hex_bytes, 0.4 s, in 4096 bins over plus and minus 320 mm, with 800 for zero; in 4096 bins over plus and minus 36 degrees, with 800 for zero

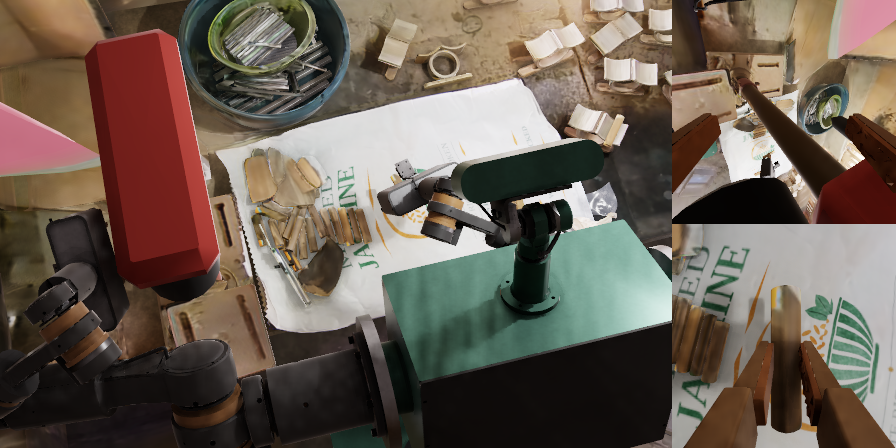R 132 1425 606, -20 91 37, 89 1 45, 13. L -308 1028 342, -6 88 48, -25 -48 84, 72. Camera 1524, 0 94 35, 100 0 0

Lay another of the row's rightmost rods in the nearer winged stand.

8A7CD48355BA7E9CFDDEB800800800800800800005
